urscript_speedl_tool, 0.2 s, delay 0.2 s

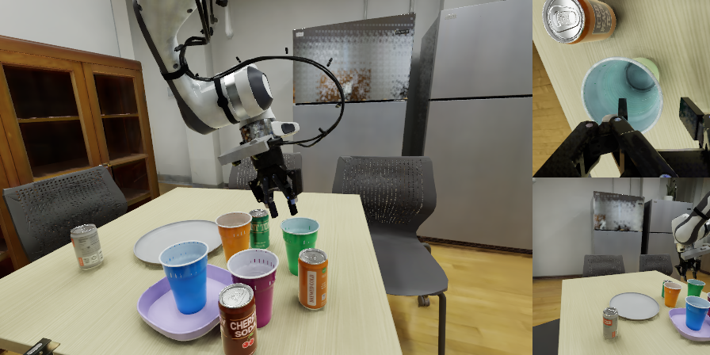R 32 241 576, 25 95 -20, -80 32 51, 51. Camera 384, -1 26 97, 100 4 0

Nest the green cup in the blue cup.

speedl(in_tool([0.013, 0.007, 0.013, -0.01, -0.01, -0.01]), a=5)
rq_move(107)
